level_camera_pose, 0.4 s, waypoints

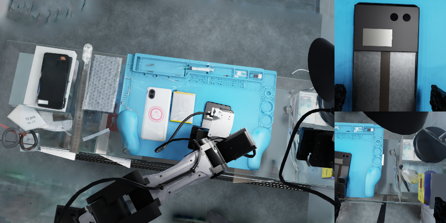R 327 820 99, 5 88 48, 99 0 -10, 94. L 131 1107 137, 11 90 42, 98 -1 -22, 86. Camera 1142, 0 98 18, 100 0 0
R582705275505588548599500490094 L533777284511590542598499478086

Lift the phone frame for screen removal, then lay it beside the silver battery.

L532780284508591541598501478087
